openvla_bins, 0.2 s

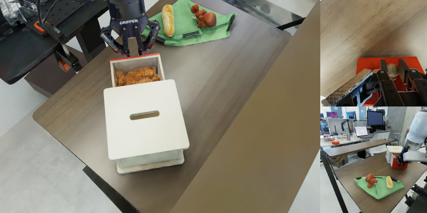R -61 -115 602, 7 73 68, 98 -16 7, 24. Camera 542, 0 -45 -89

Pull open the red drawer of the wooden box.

127 124 130 131 127 128 0
